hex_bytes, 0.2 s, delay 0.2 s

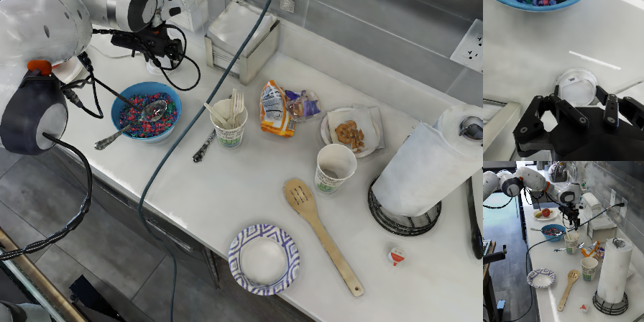R -230 849 760, 0 100 0, -95 0 31, 77. Camera 862, 0 89 46, 100 0 0

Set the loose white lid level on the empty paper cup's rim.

8978037B8800800800229
